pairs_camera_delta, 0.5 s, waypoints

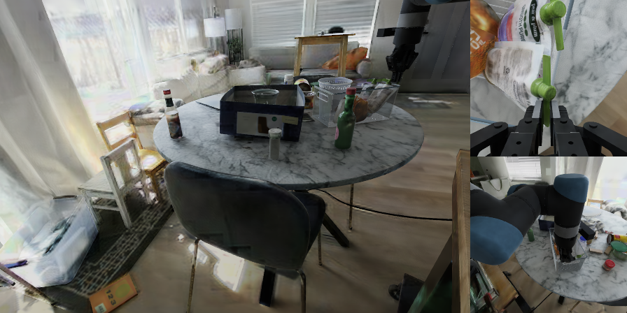R 571 -280 801, 7 87 49, 92 -24 31, 6. Camera 334, -7 -87 -49

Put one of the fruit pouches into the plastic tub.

position x=-24 y=-13 z=-14 rotation rx=+0.0 ry=+0.1 rz=+0.0 grip=-6
